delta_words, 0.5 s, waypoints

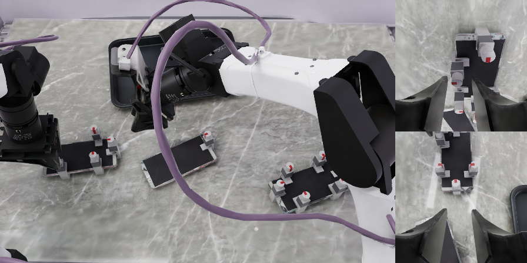R -125 589 437, -86 51 -10, -13 -2 99, 36. L -290 637 377, -19 98 -2, -14 -1 99, 34. Camera 711, 0 82 57, 100 0 0

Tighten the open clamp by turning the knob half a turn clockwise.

R right 6 up 6 near 4 tipnear 1 close 1 L right 3 near 2 tipright 1 close 1
